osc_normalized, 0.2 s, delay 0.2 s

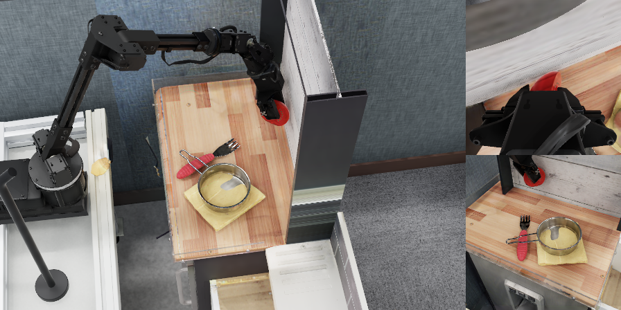R 412 108 78, 34 -26 -90, -37 -92 13, 30. Camera 228 -722 1176, 7 55 -83, 99 -12 0

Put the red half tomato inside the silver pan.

[-0.152, -0.143, 0.015, 0.034, -0.017, 0.013, 1.00]
